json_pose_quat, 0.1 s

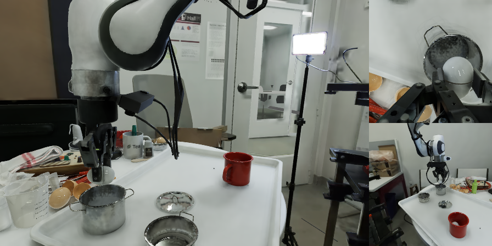R 680 142 121, 0 -1 -100, -34 94 -1, 39. Camera 345 485 323, 38 -90 -20, -92 -39 1
{"arm": {"position": [0.680, 0.142, 0.121], "rotation": [0.001, -0.174, 0.985, -0.003], "gripper": 0.039}}

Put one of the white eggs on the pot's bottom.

{"arm": {"position": [0.679, 0.142, 0.120], "rotation": [0.000, -0.172, 0.985, -0.001], "gripper": 0.000}}
